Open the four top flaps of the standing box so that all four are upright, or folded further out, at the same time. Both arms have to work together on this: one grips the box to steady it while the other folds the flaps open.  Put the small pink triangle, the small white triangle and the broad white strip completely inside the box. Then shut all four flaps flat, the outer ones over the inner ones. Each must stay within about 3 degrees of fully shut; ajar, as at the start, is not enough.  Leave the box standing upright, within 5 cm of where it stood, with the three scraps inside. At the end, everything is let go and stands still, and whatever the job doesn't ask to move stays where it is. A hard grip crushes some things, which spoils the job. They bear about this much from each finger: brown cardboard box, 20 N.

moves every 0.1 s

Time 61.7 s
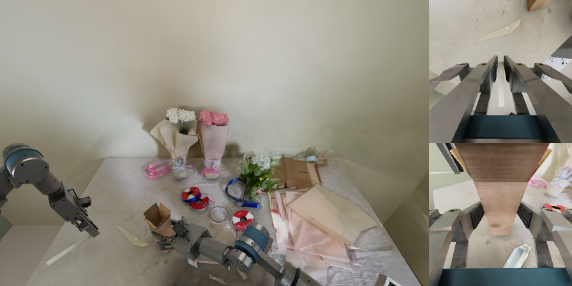C536 R450668352430549552560500580054e583635272 L396666347510599504562497422012e356611282 E500537

L542446504506533491500
L543446505507530488500
L542446505507526485500
L543445504507515475500
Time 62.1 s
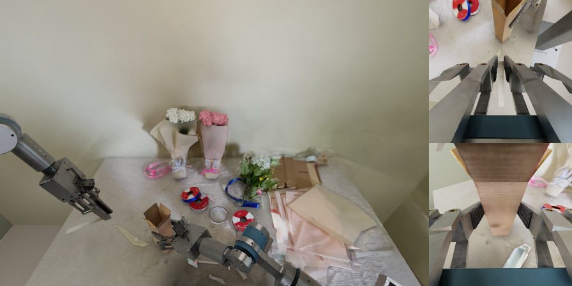C536 R450668353430549552560500580054e583635272 L417639349536593506517499402012e357604291 E500537

L543445504506505467500
L543446503505503464500
L543444503505503463500
L542450503504503463500
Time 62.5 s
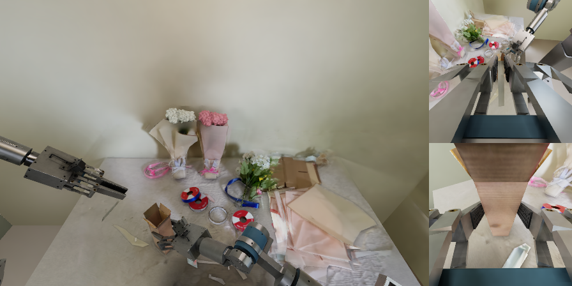C536 R450668352430549552560500580054e583635272 L433618350574567509512500401012e360610287 E500537

L540457503504503464500
L547475503503502472500
L551491503502500480500
L539499502501500487500
